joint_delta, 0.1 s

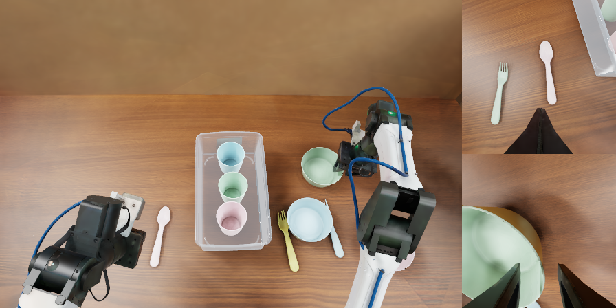R joints -15 140 123 -74 -11 -3, 464 -344 47, 4 20 -98, -25 -95 -20, 36. L joints -16 59 54 -56 -2 1, 243 186 188, 46 -11 -88, -25 -97 0, 0. Camera 37 -8 933, 48 -2 -88, -1 -100 2

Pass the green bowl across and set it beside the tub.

R499498484510504504499
